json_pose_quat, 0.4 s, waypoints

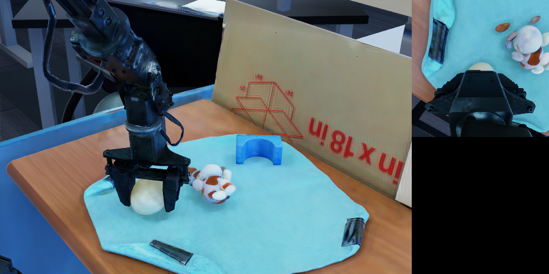R 236 135 19, 6 2 -100, 66 -75 2, 41. Camera -37 -358 398, 51 72 -48, 81 -58 0
{"arm": {"position": [0.236, 0.135, 0.019], "rotation": [0.002, -0.936, -0.350, -0.031], "gripper": 0.041}}

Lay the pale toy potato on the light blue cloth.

{"arm": {"position": [0.236, 0.134, 0.029], "rotation": [0.002, -0.936, -0.350, -0.032], "gripper": 0.051}}
